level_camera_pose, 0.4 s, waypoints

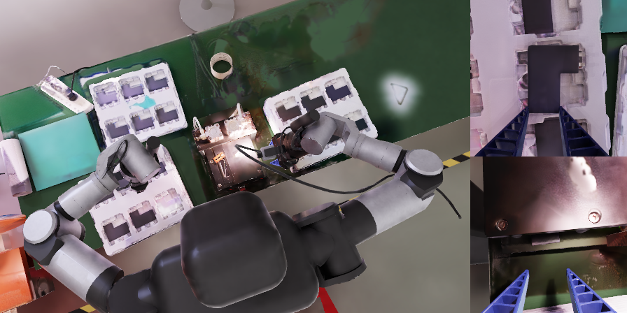R 125 1101 169, -46 88 -14, -27 1 96, 45. L -344 1058 86, -35 93 -14, -36 0 93, 38. Camera 1176, 0 99 15, 100 0 0
R531775292454588486473501596045 L414764271465593486464500593038

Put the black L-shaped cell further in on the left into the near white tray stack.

R531775292454588486472501596045 L413766271467593483455500589026
